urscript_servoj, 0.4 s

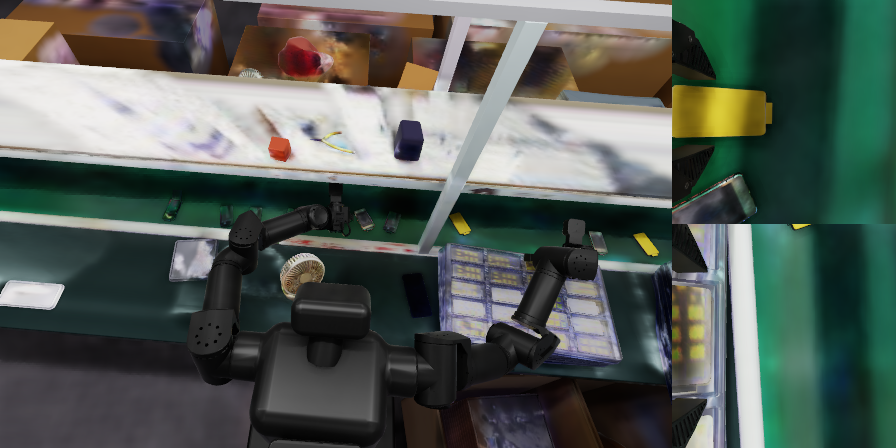R joints -28 -52 -17 -71 25 70 75, 462 -704 126, 47 -3 -88, -7 -100 0, 108. L joints -79 12 -97 -60 131 20 58, 635 5 24, 47 4 -88, 7 -100 0, 63. Camera -181 -17 1269, 54 2 -84, 7 -100 3
servoj([-0.4932, -0.9149, -0.2914, -1.2311, 0.4403, 1.2155, 1.3088]) # right
rq_move(0) # right
servoj([-1.3816, 0.2080, -1.6868, -1.0496, 2.2811, 0.3466, 1.0045]) # left
rq_move(107) # left

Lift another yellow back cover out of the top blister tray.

rq_move(1) # right
servoj([-1.3877, 0.2263, -1.6728, -1.0884, 2.3048, 0.3528, 1.0360]) # left
rq_move(103) # left
